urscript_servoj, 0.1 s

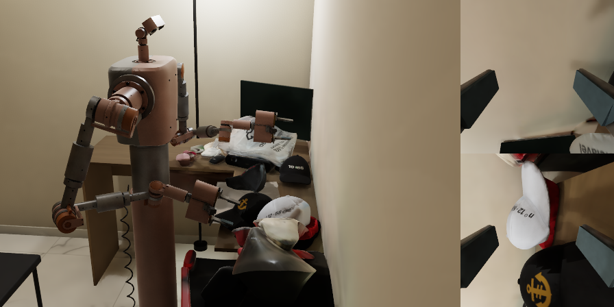R joints 73 -78 -121 -109 115 -39 -23, 372 -270 97, 96 -5 -28, -28 -6 -96, 78. L joints -87 -73 133 -121 60 51 26, 569 305 238, 100 -1 -7, -7 1 -100, 78. Camera 528 -1772 873, -10 93 -34, 99 11 0
servoj([1.2721, -1.3635, -2.1199, -1.9090, 2.0124, -0.6833, -0.4046]) # right
rq_move(0) # right
servoj([-1.5143, -1.2765, 2.3184, -2.1080, 1.0434, 0.8815, 0.4471]) # left
rq_move(0) # left

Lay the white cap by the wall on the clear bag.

servoj([1.3587, -1.3783, -2.0578, -1.8733, 2.1803, -0.6459, -0.4795]) # right
